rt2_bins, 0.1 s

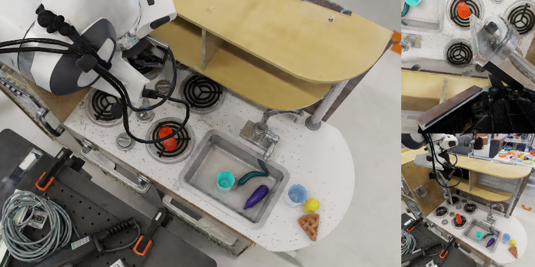R 561 46 388, 20 5 -98, -20 98 1, 1. Camera 287 -270 1078, 29 19 -94, 56 -83 0

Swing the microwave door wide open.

0 120 133 128 128 128 134 252
